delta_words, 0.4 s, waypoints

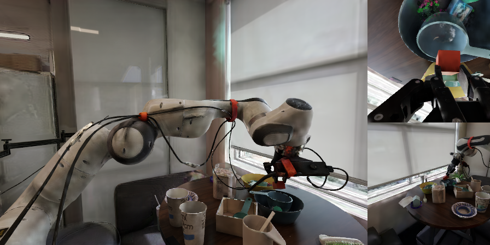R 371 276 695, 15 84 52, -98 6 19, 28. Camera 423, 0 7 100, 100 1 0

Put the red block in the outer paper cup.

R left 147 up 47 near 10 tipnear 16 tipleft 4 close 28
